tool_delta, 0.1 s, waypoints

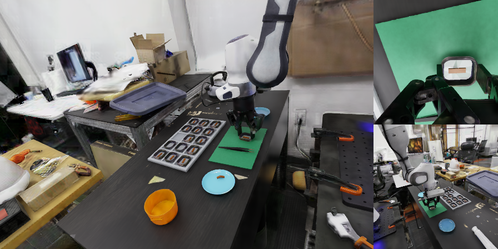R 137 428 632, 0 100 -1, 75 -1 -67, 48. Camera 450, -10 47 88, 98 22 0

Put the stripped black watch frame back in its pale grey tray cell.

R491483459500500513460
